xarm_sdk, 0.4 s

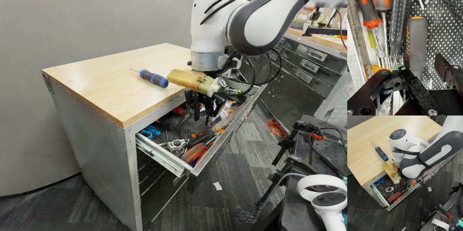R 481 190 -73, -14 1 -99, 99 -6 -14, 37. Camera 293 609 253, 48 -66 -58, -77 -63 7
arm.set_servo_cartesian([480.9, 190.3, -72.5, -172.0, 0.0, 86.4])
arm.set_gripper_position(372)

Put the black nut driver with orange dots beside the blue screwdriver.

arm.set_servo_cartesian([478.5, 191.8, -91.3, -171.7, -0.3, 87.5])
arm.set_gripper_position(369)
